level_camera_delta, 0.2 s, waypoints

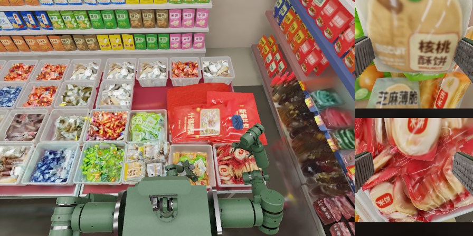R 406 1187 509, 2 100 5, 92 0 -40, 82. L 117 1306 430, 45 86 22, 44 0 -90, 77. Camera 1403, 0 83 55, 100 0 0

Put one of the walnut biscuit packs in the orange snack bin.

R500500500500500500503 L503523500500500500497
